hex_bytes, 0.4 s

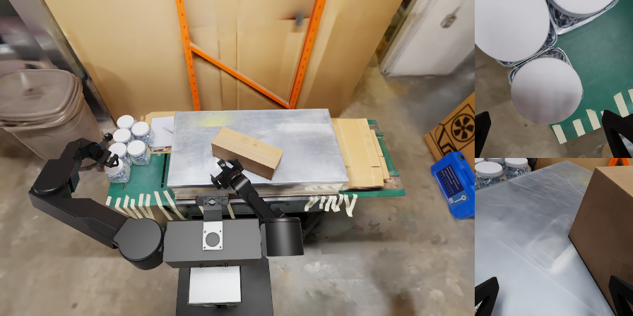R -59 1028 564, -53 46 71, 74 -17 66, 99. L -606 1086 637, 8 98 17, 92 -1 -40, 100. Camera 1254, 1 86 52, 100 -2 0

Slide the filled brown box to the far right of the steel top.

7CE7F088792C857750000800800800800800800000
